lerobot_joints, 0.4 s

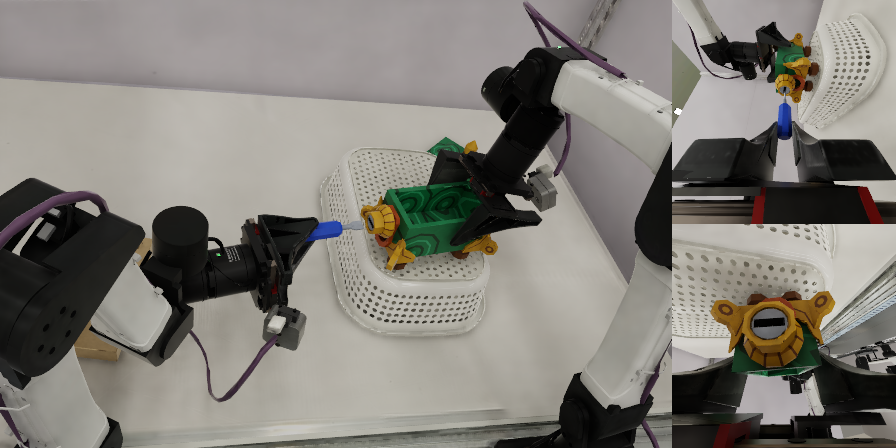R joints 10 103 92 -82 -16 91, 300 -167 160, -12 26 -96, -98 -16 8, 90. L joints -31 86 15 71 46 85, 256 36 166, 22 -97 1, -8 -3 -100, 21. Camera -249 190 731, 66 -24 -71, -15 -97 19
{"right_j1.pos": 9.7, "right_j2.pos": 103.3, "right_j3.pos": 92.1, "right_j4.pos": -82.4, "right_j5.pos": -16.4, "right_j6.pos": 90.8, "right_grip.pos": 99, "left_j1.pos": -31.4, "left_j2.pos": 86.2, "left_j3.pos": 15.5, "left_j4.pos": 70.8, "left_j5.pos": 45.8, "left_j6.pos": 85.5, "left_grip.pos": 24}

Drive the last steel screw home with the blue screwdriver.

{"right_j1.pos": 9.2, "right_j2.pos": 102.5, "right_j3.pos": 95.1, "right_j4.pos": -85.9, "right_j5.pos": -16.3, "right_j6.pos": 89.5, "right_grip.pos": 100, "left_j1.pos": -23.8, "left_j2.pos": 53.3, "left_j3.pos": 18.5, "left_j4.pos": 25.9, "left_j5.pos": 44.6, "left_j6.pos": 92.2, "left_grip.pos": 0}
